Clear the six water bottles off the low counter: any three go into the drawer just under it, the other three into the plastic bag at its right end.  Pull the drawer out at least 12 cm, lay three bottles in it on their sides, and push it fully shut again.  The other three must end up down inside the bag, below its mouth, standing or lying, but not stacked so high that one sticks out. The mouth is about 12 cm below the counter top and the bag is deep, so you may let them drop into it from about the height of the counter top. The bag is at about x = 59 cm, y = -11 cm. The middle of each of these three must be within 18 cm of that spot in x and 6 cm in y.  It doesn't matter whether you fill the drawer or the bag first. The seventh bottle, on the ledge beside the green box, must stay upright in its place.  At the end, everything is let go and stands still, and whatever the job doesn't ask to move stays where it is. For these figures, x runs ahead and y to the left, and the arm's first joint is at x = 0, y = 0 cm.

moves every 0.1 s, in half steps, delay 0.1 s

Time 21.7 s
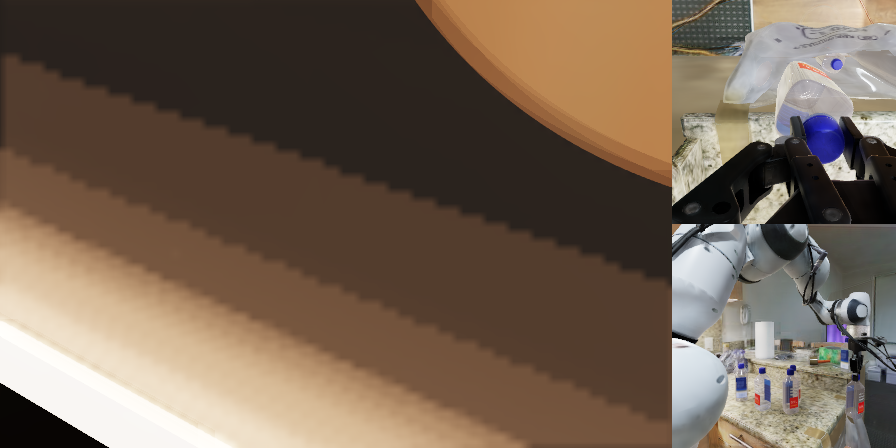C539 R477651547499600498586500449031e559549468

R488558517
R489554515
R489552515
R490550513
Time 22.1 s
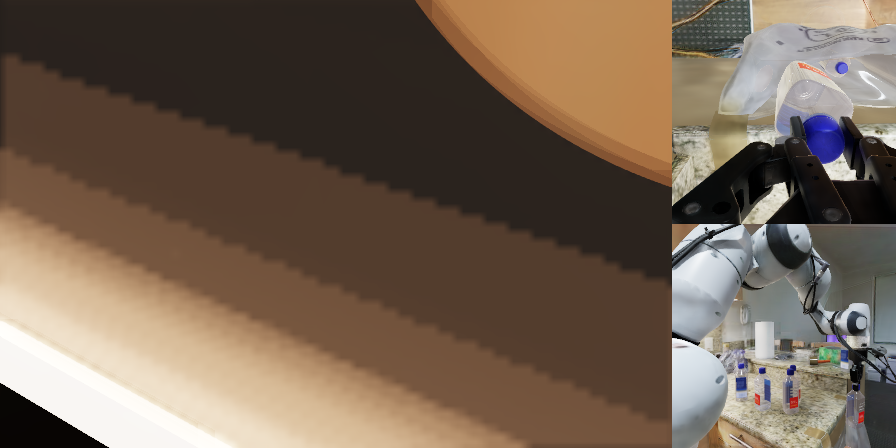C539 R477661548499600499586500448031e557552469

R489542515
R489526515
R489520515
R489514515
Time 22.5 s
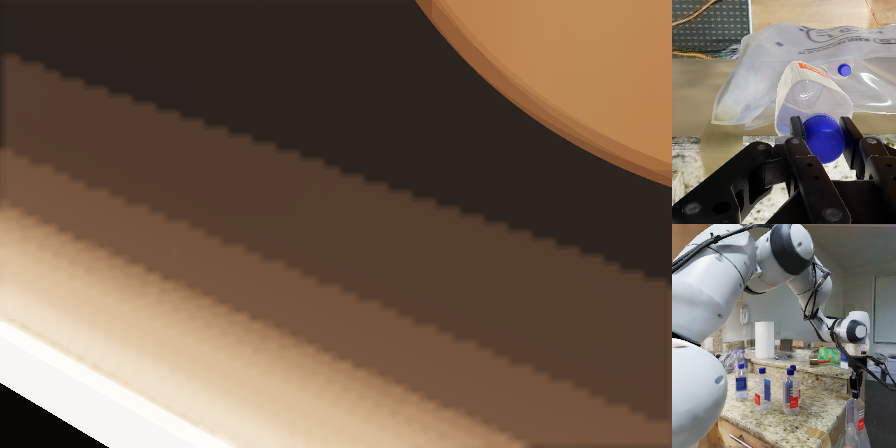C539 R477667548499600499586500448031e555554470

R490514513
R490516513
R490518513
R490518513
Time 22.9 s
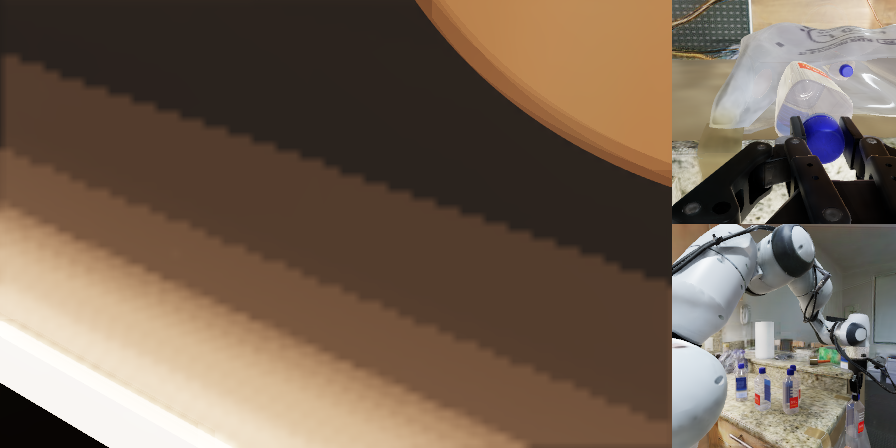C539 R477670548499600499586500448031e554555471

R490514513
R489508515
R489502515
R489498515
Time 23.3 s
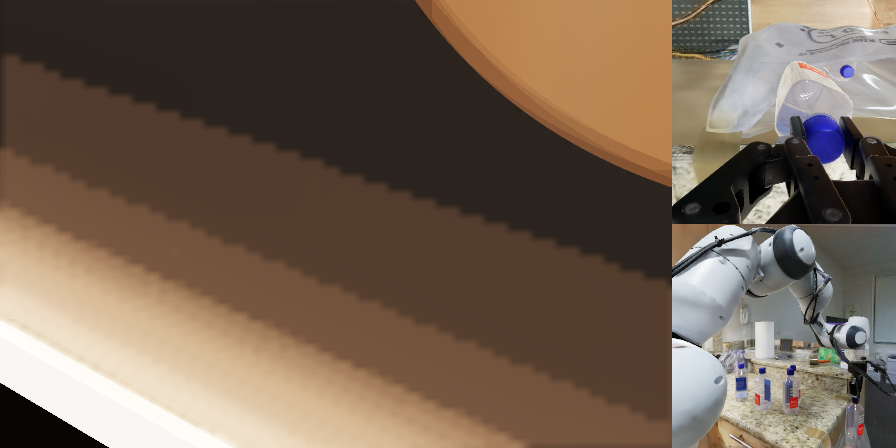C539 R477672547499600499586500448031e554556471

R489496515
R489496515
R490498513
R493498512
R493498510
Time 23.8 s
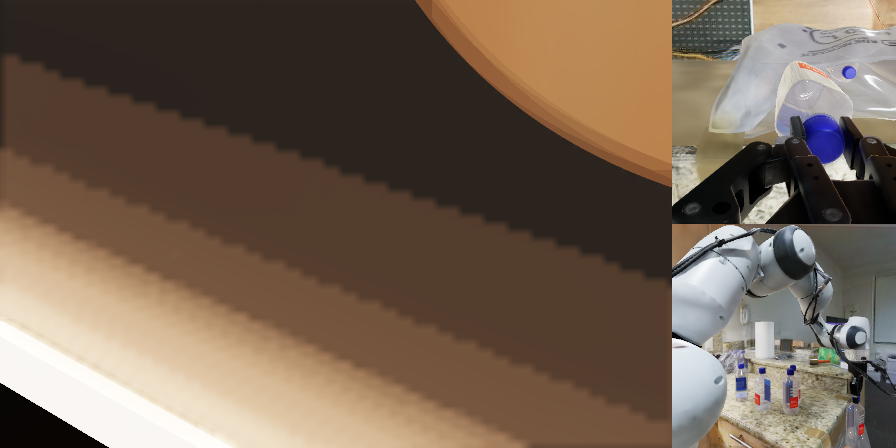C539 R476672548499600499586501449031e553556471

R496500509
R499500506
hold
hold
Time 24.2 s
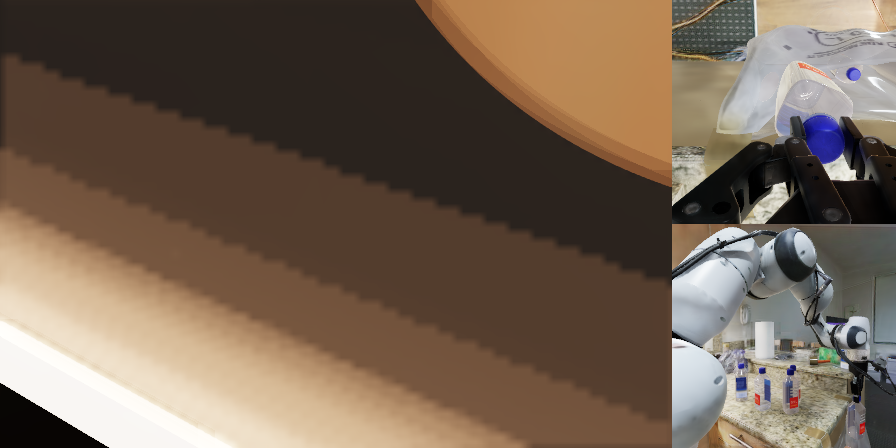C539 R475672549498600500586501449031e553557472

R505498498
R505498498
R503498497
R503498497
R503498497
R503498497
hold
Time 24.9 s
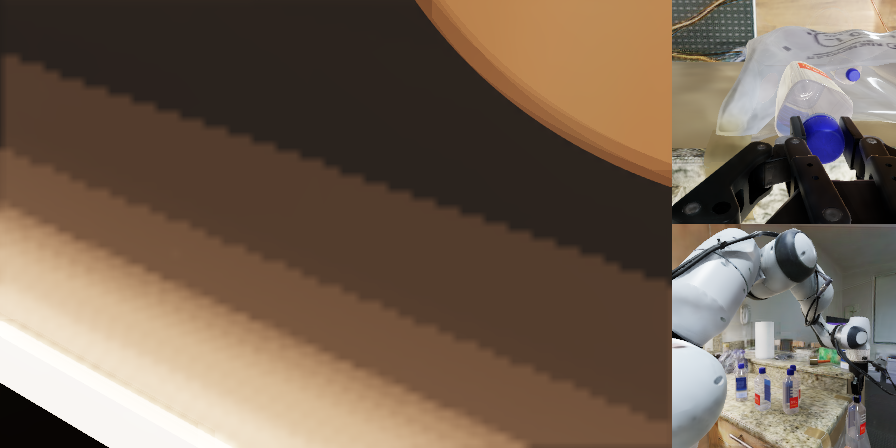C539 R475672550499600500586501449031e553558472

hold
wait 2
R501498498501500498517
R501498498500500500517
R501498498500500500517
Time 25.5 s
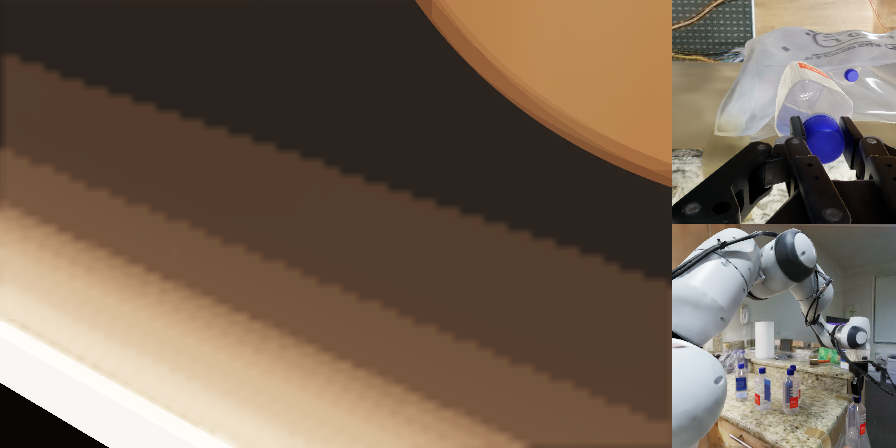C539 R476672549499600500586500449036e553558472

R500498500500500500511
hold
hold
hold
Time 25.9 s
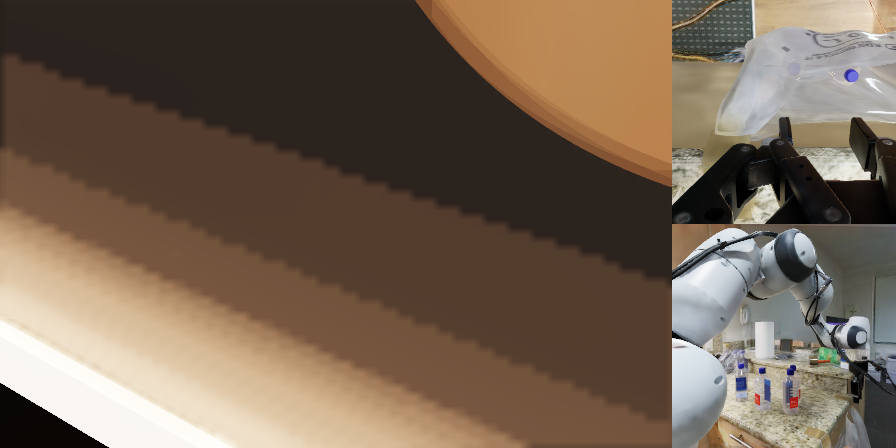C539 R475672549499600500586501449047e553557472

hold
hold
hold
hold
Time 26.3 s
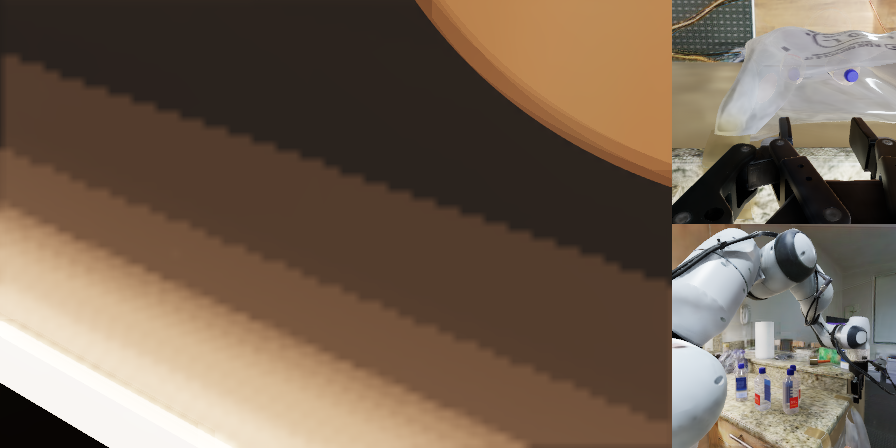C539 R476672549499600500586500449047e553557472

hold
R501492487
R503482477
R507460444
R513438416
R520420389500504500505
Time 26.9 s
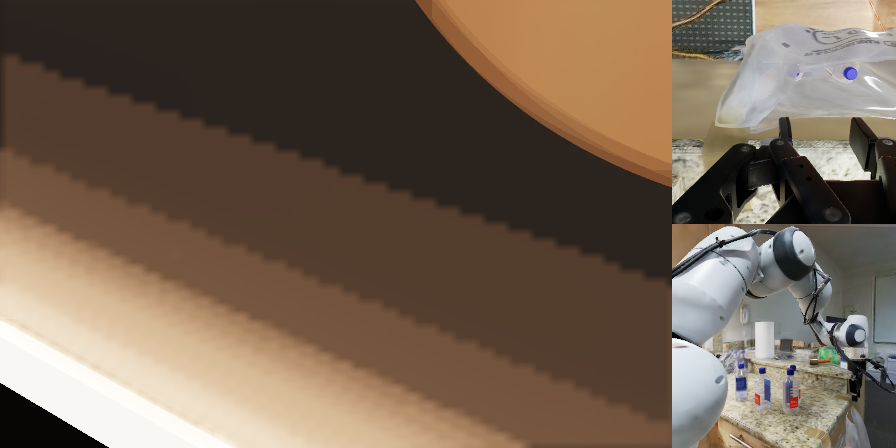C539 R474668546500600500587500450047e555554469

R529408371500504500505
R534404364499504502508
R539406362
R543410364
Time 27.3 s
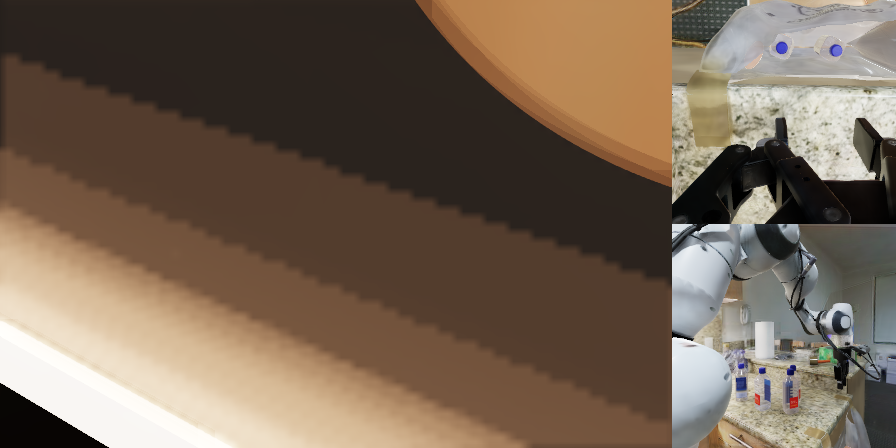C539 R475654529500600500587501450056e562544460

R544412366
R541414367
R536414367
R533430375499504502507
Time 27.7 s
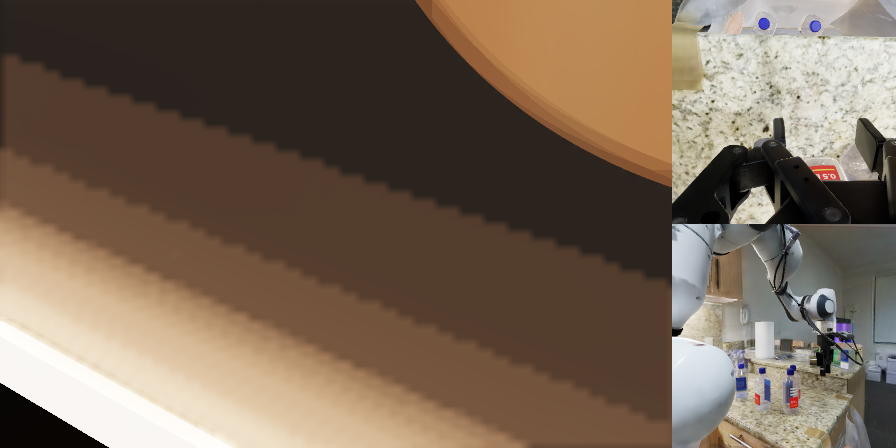C539 R478640511500600500587500450056e574535452

R531444385499504502507
R529462399500504500505
R526484406
R524498415
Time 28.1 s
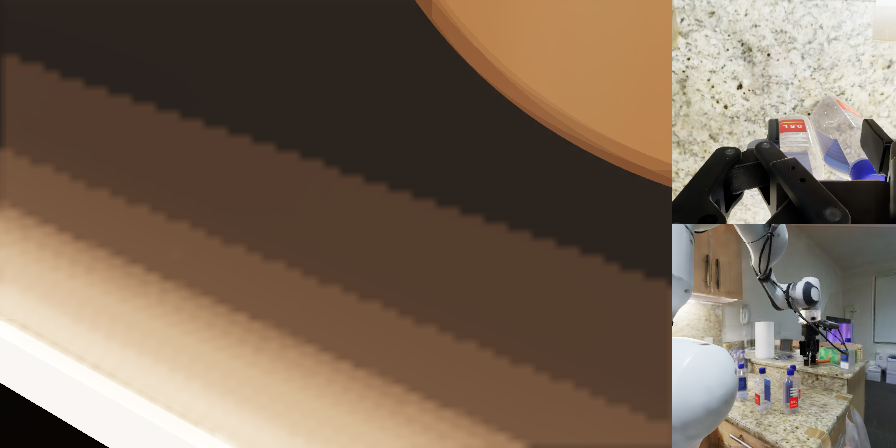C539 R480631495500600500586500450063e584530447

R521508422
R518510434
R515510446
R512508464
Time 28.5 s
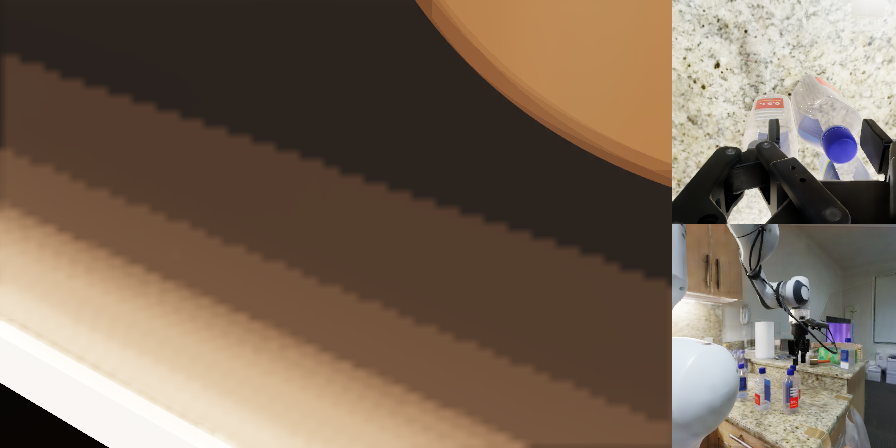C539 R482632486501600499586498450062e588529445

R509508469
R506508472502502505500
R504508471502502505500
R501508472502502505500
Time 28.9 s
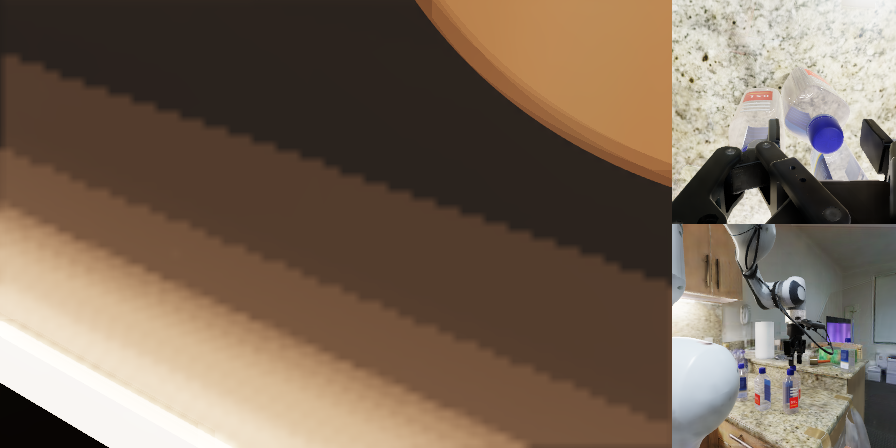C539 R484632482502600499586498450062e589529444

R501508472502502505500
R501508474504502506500
R500508476503502508500
R499506482503502508500
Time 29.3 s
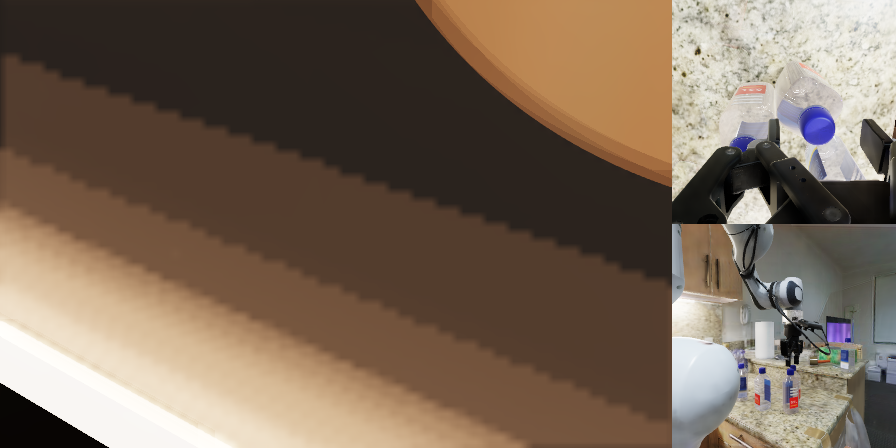C539 R484633479502600499587498450062e590528444

R499506487501504507500
R498506490502504505500
R497506492502504505500
R497506492502502505500
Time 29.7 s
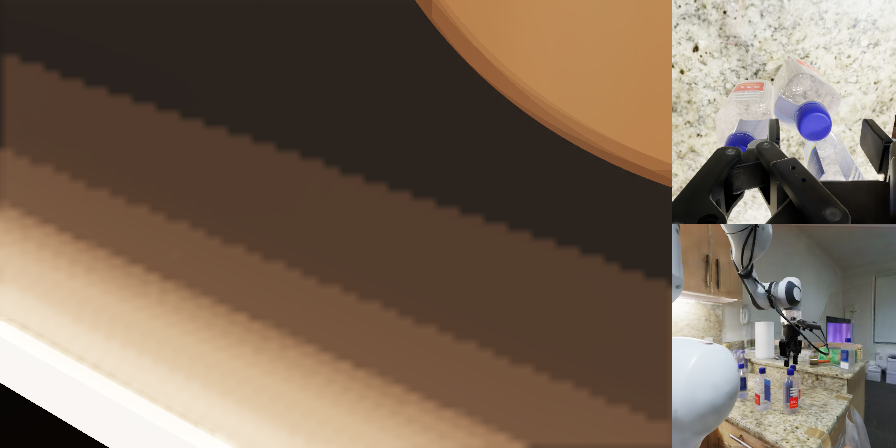C539 R484633479502600499586498450062e591528443

R497506492502502505500
R499506493
R501502494
hold
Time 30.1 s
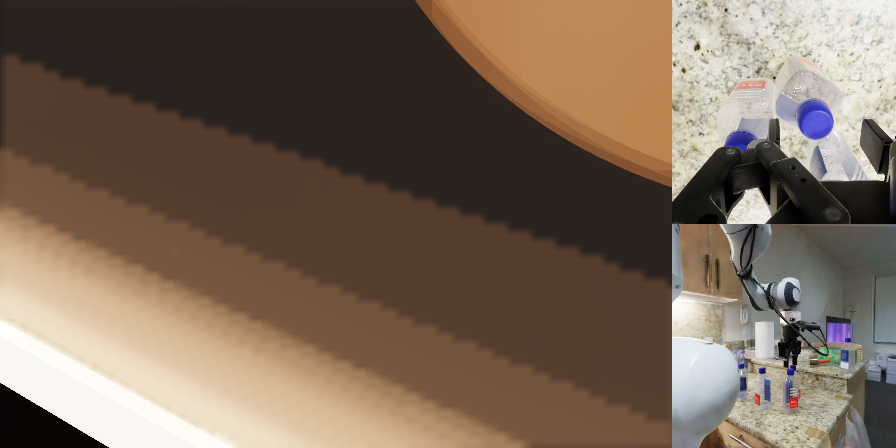C539 R484634478500600500586500449062e591528443

hold
hold
hold
hold
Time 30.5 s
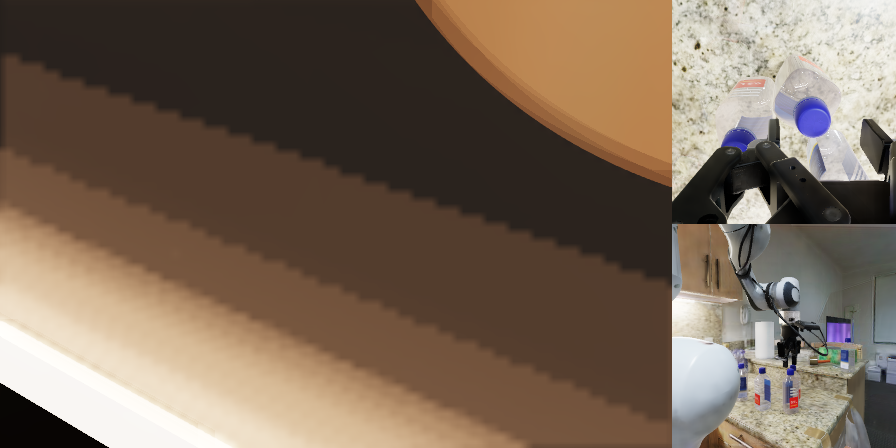C539 R484633477499600500586500449062e592528443

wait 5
R497516501
R497530501
R497538501
R495544502
R495540502
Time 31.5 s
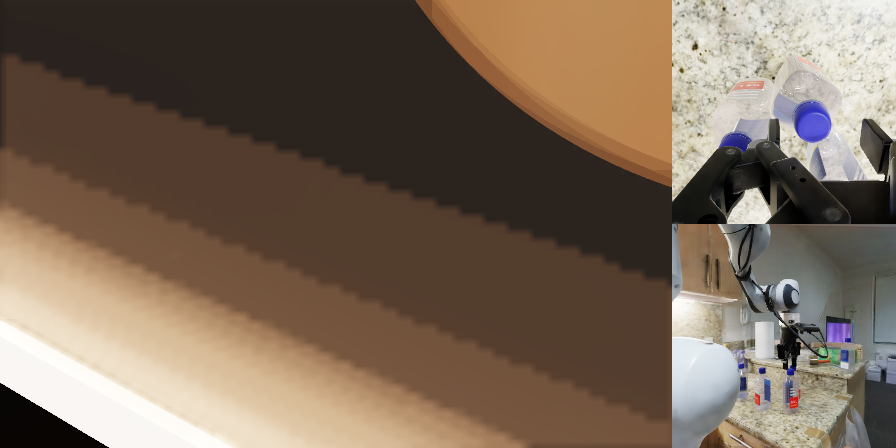C539 R485636477499600500586501449062e592528443

R495534502
R493528501
R493522501
R493516501
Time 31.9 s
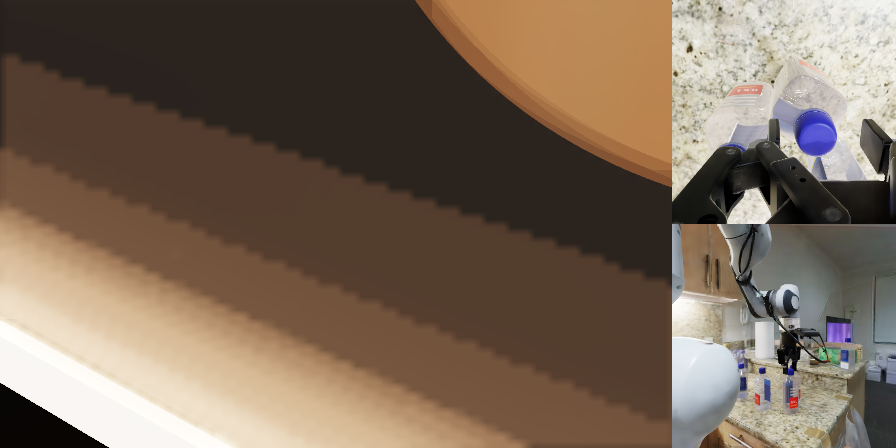C539 R485641478500600500586500449062e590528443

R493512501
R494510499499500502460
R496508500499500502460
R496508500498500499460
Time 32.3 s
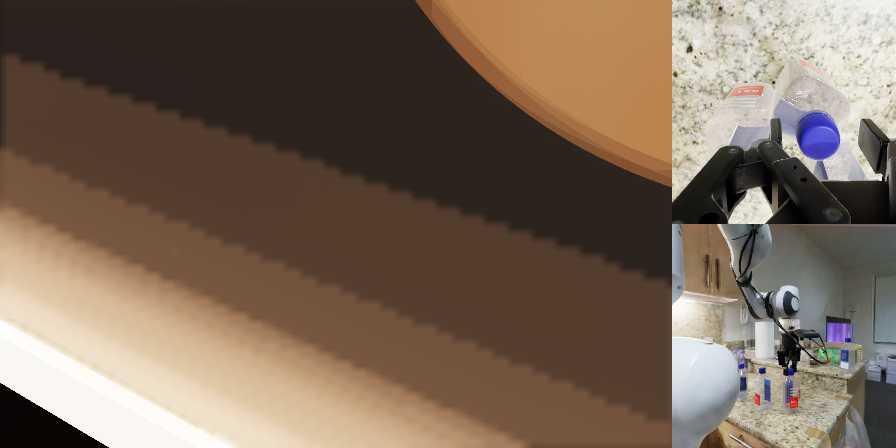C539 R484641478499600501586501449050e589529443

R496506500498500499460
R496504500498500499460
R496502500498500499468
R496502500498500499470
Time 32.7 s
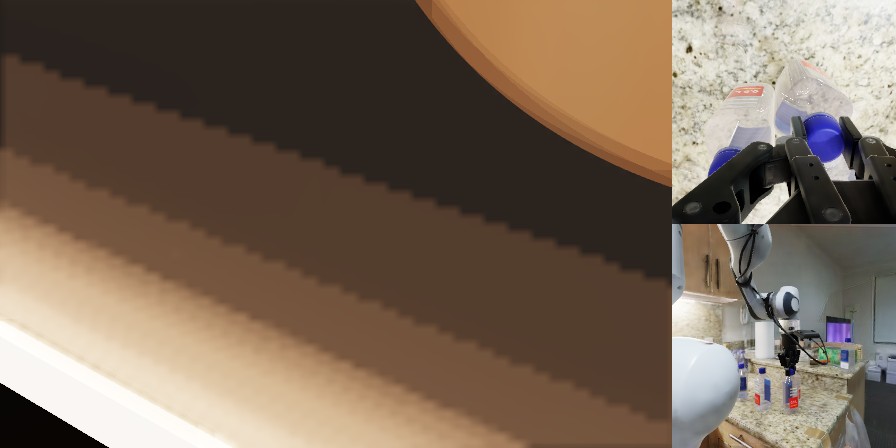C539 R484642478499600501586501449030e589529443

R496502500498500499470
R496502500498500499470
R496502500
R496502500
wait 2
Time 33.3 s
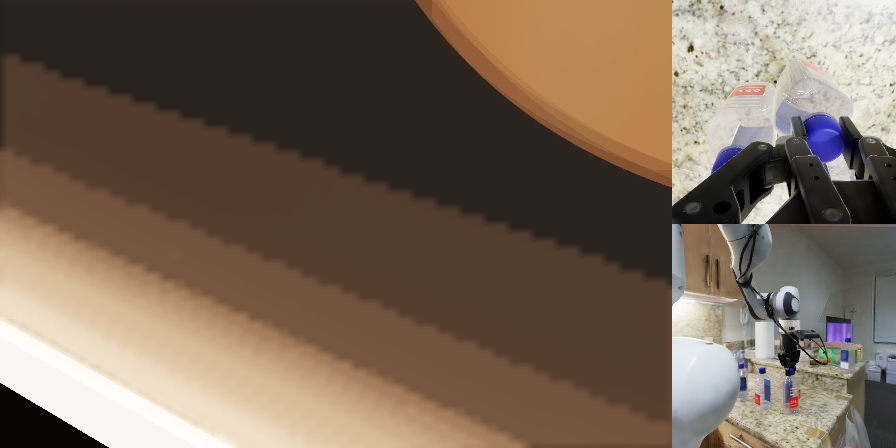C539 R484642478499600500586501448030e589529443

R504492502
R507480503
R513460515
R519438526
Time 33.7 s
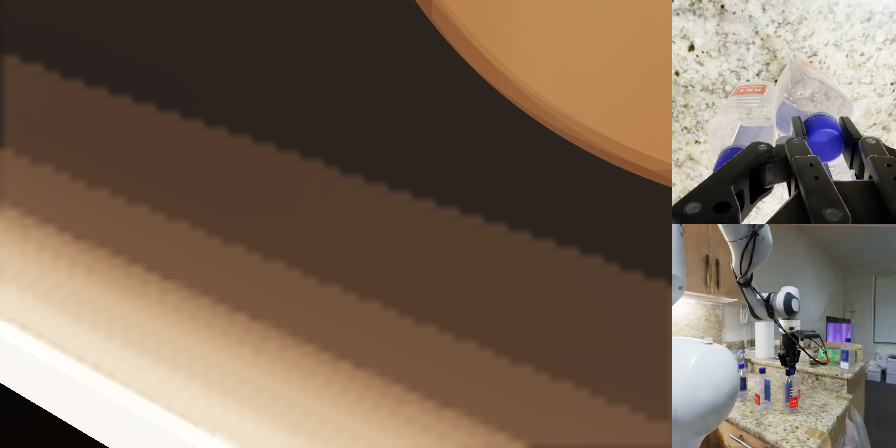C539 R484642478500600500586500448030e589529444

R535436550
R549442567
R556454571
R561464575
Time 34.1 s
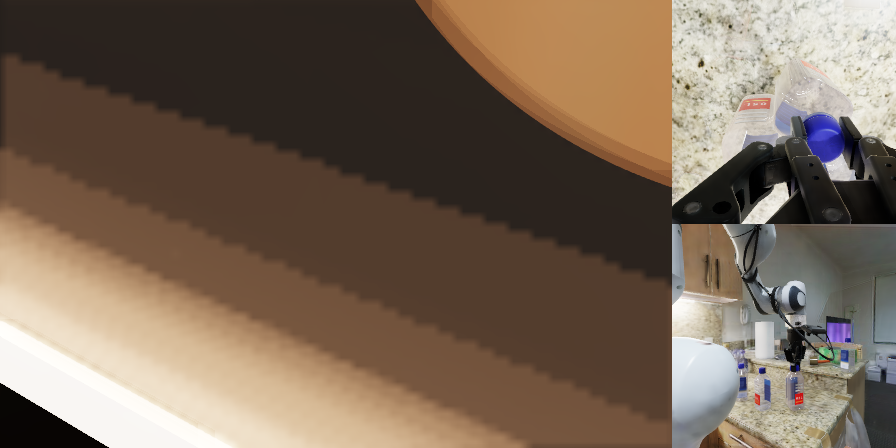C539 R486637485500600499585500448030e590529444

R564472574
R567476575
R555478553
R556478551
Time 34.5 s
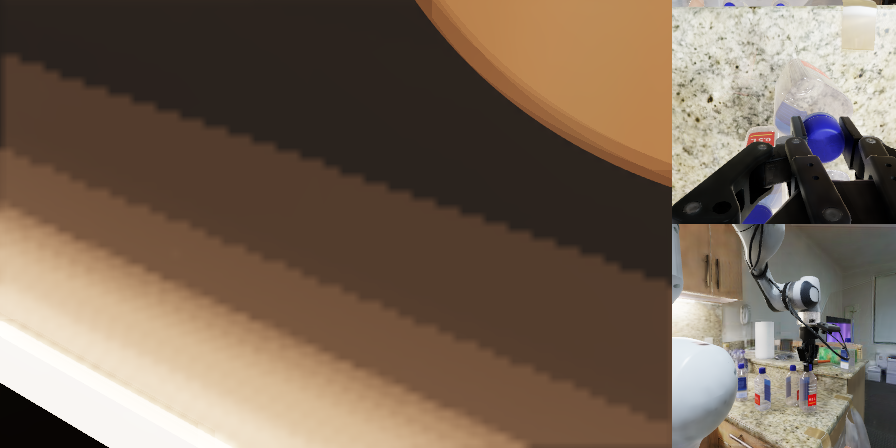C539 R493635499500600499585500448030e592528446

R559478554
R566478564
R557478549
R556478555
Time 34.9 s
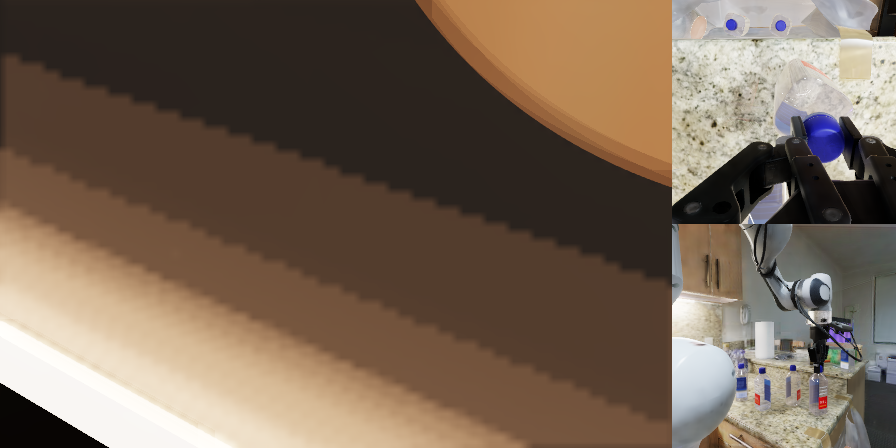C539 R499635509499600498585500447030e593528448

R555476559
R556476566
R533476578
R509476585
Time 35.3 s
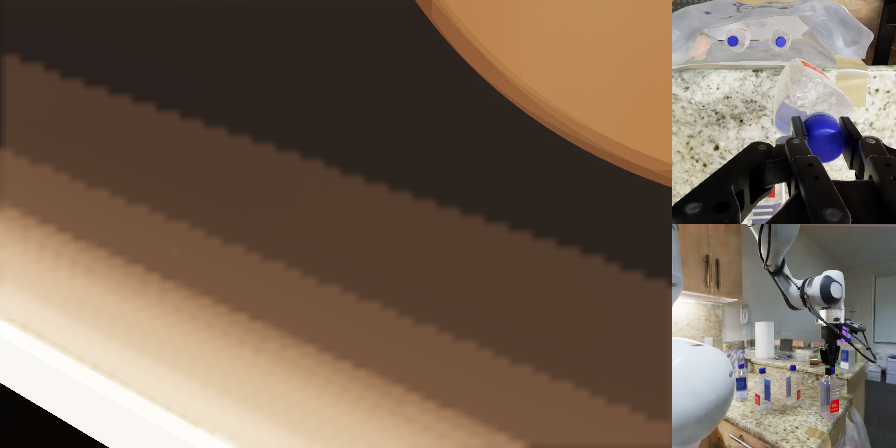C539 R505634518499600499585500448030e593528449

R490480578
R465488574
R448492573
R446494564
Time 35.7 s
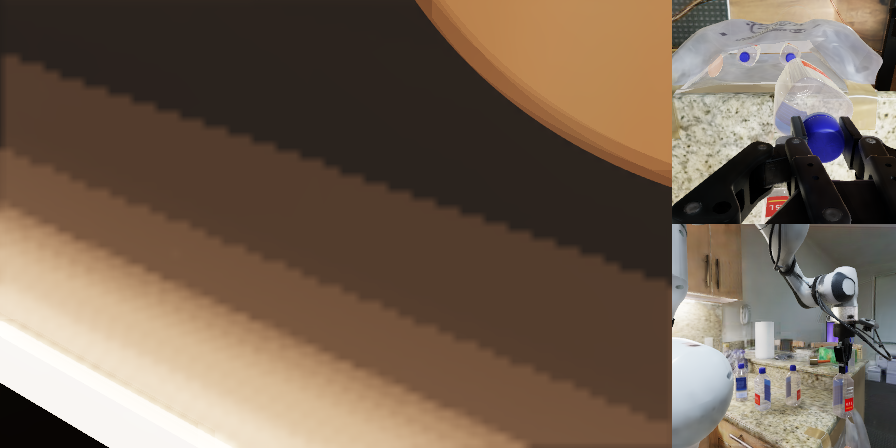C539 R503633528498600500586501448030e589530452

R446500564
R449506561
R464532547
R477556533
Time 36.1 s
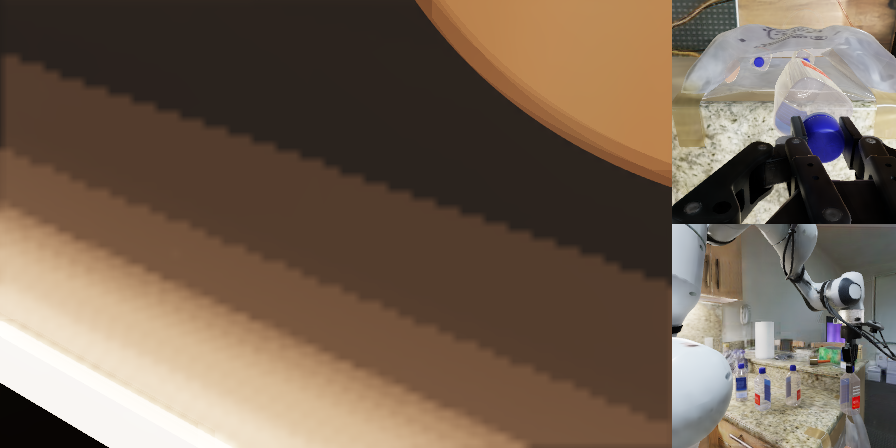C539 R495636537499600500586501449030e578534457

R487564520
R490572513
R492574509
R493578506
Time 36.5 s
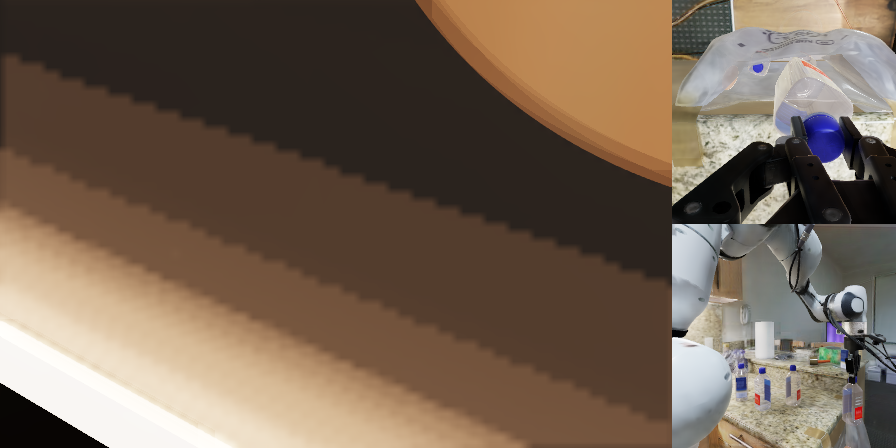C539 R493648539502600499586498449030e570539460

R497554501
R500554500
R501550498502500505490
R501548498501500507490
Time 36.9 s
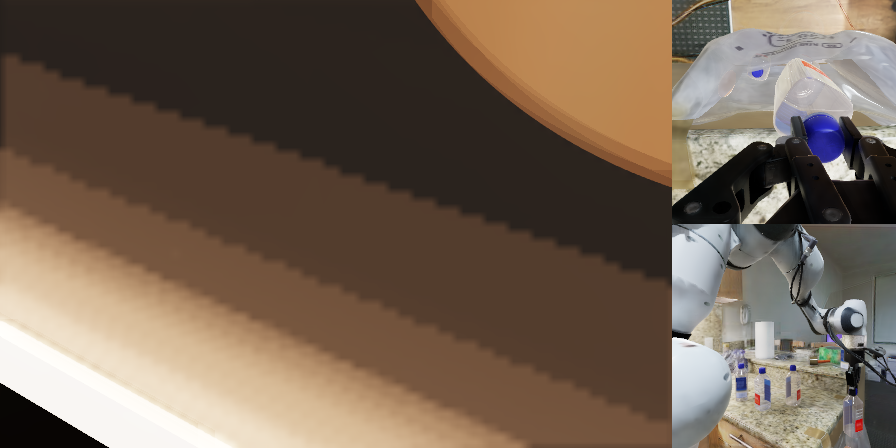C539 R493659540502600499586498449030e566542462

R501544498502500505490
R501536498
R499518497
R499512497501498507490
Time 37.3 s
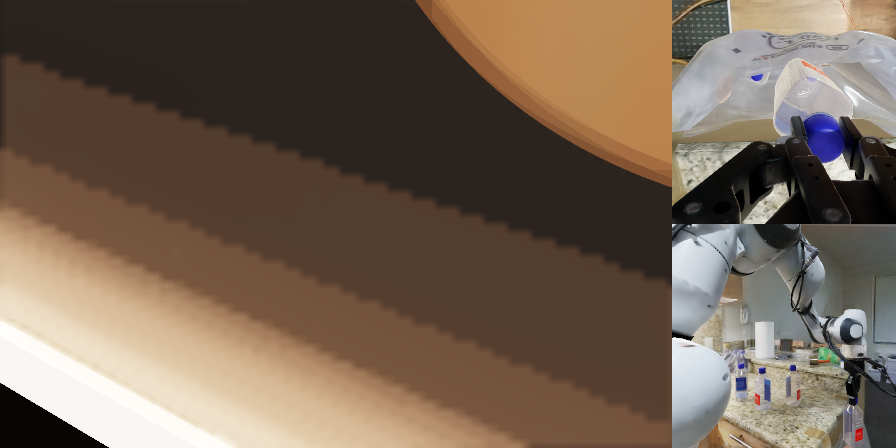C539 R493668540502600499586498448030e563544463

R499506497501498507490
R501506498501498507490
R502506496
R500508496
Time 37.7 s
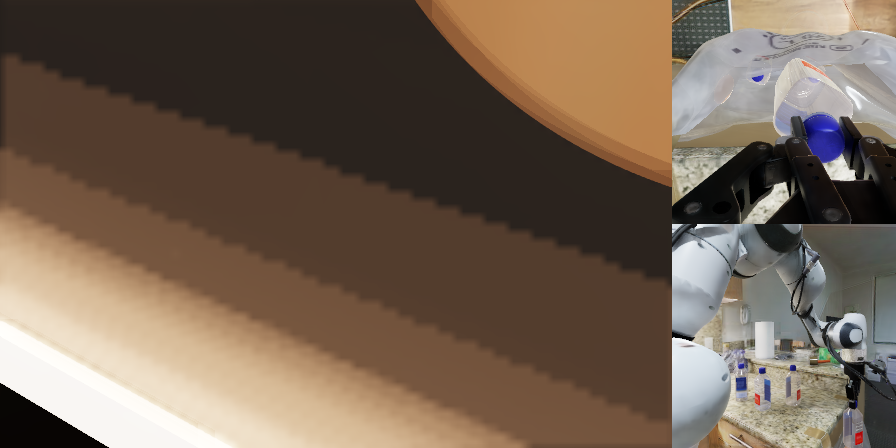C539 R493670540501600499586499449030e562545464

R500508496
R500506496
hold
R499492497
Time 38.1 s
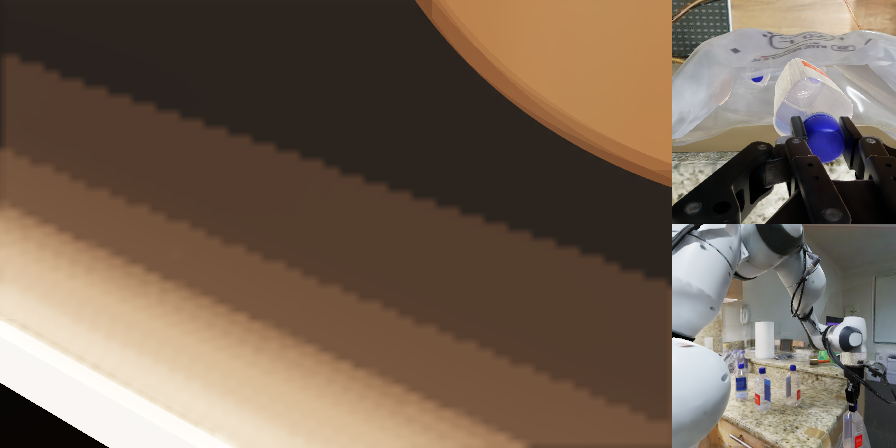C539 R493673539501600499586499449030e561546465

R499488497
R499486497
R502486496
R502486495
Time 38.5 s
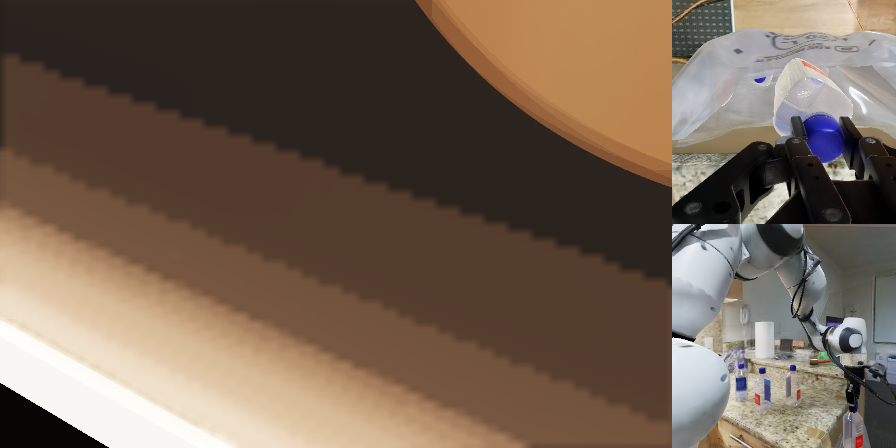C539 R492673540500600500586500449030e561546465

R503488493
R503490493
R502494495
R502498496
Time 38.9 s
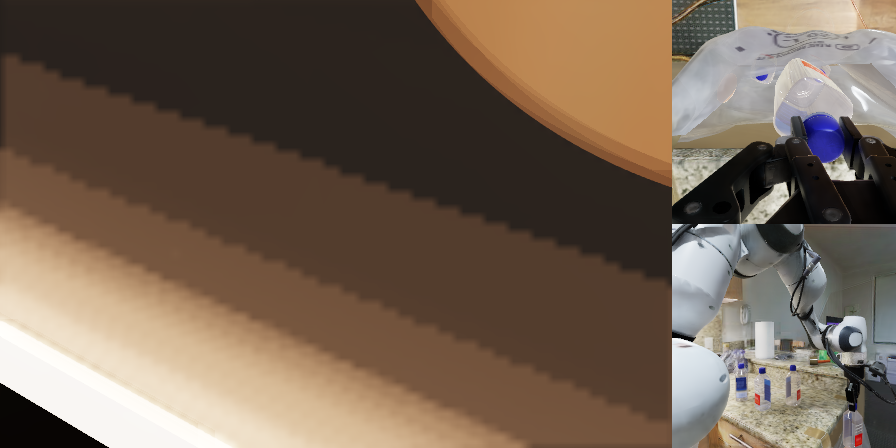C539 R493672539499600500586501449030e562545465

hold
hold
R501504503
R498502504
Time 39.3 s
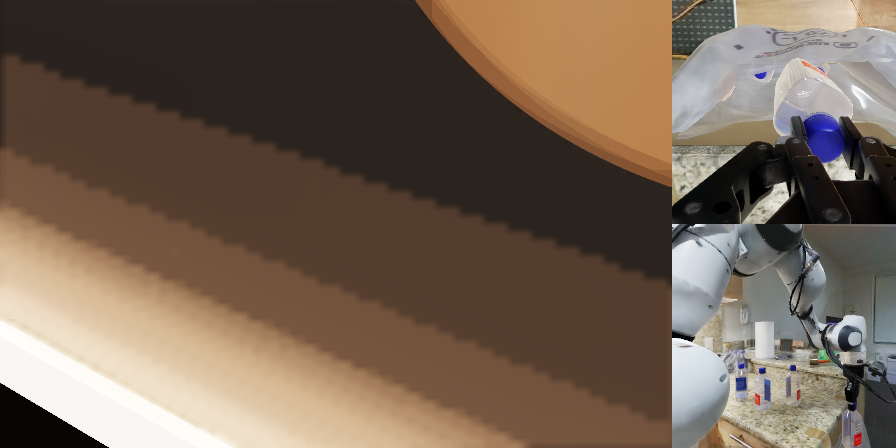C539 R493672539499600500586501449030e563545464

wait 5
R498502504501500498518
R498502504501500498518
R498502504501500498518
R498502504501500498512
